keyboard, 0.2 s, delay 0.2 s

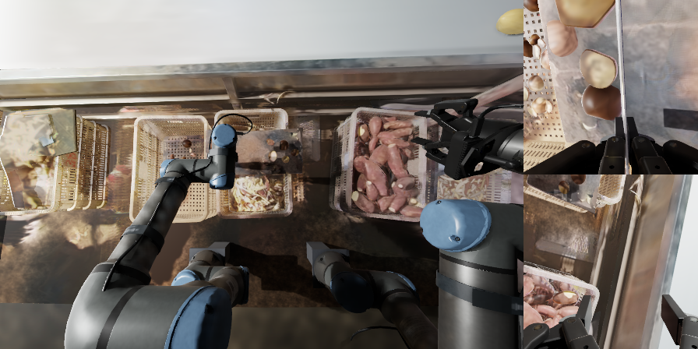R 371 462 172, -26 81 52, -23 -57 79, 62. L -204 847 161, -25 97 -7, 97 25 -4, 4. Camera 1171, -3 99 12, 100 3 0

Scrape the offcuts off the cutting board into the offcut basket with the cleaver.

R> x1 L> a7 x4
